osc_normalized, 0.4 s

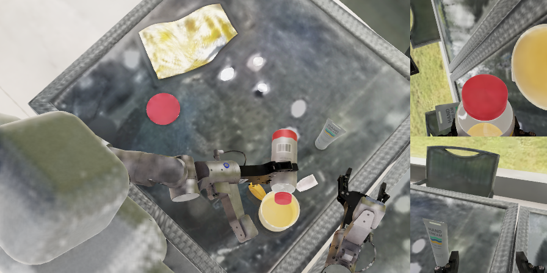R 464 -331 198, 92 27 -29, 28 -96 0, 70. L 381 -182 139, 66 -56 -49, -43 26 -87, 59. Camera 51 -226 1322, 23 19 -96, 65 -76 0

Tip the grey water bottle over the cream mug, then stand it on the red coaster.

[0.000, 0.000, 0.000, 0.000, 0.000, 0.000, -1.00, 0.016, -0.021, -0.004, 0.123, -0.175, -0.004, 0.49]
